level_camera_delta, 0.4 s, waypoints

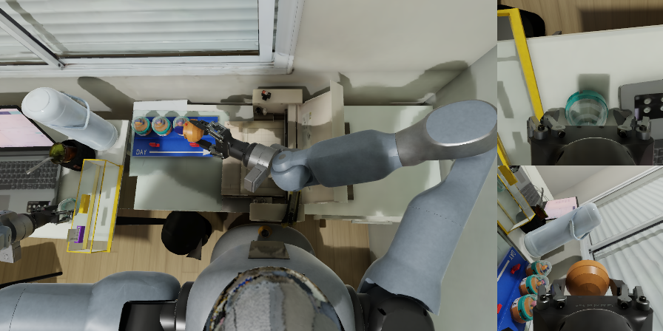R -186 741 270, -89 15 44, 7 -89 45, 64. L -686 984 77, 5 94 34, -99 0 14, 80. Camera 1002, -4 97 22, 100 5 0

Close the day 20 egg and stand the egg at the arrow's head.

R500500500500500500459 L499504502500500500499
